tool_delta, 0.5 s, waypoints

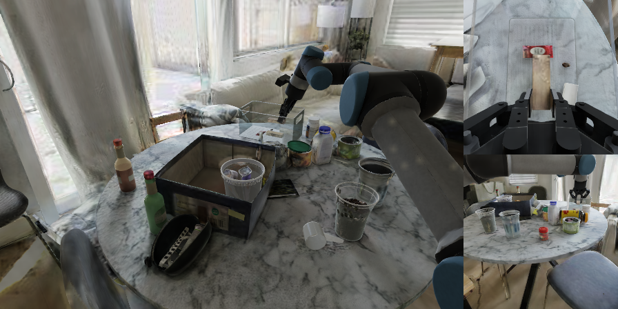R 205 425 1156, -32 93 18, 50 0 86, 22. Camera 520, -1 46 89, 100 3 0

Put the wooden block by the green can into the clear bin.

R499500545500500500478
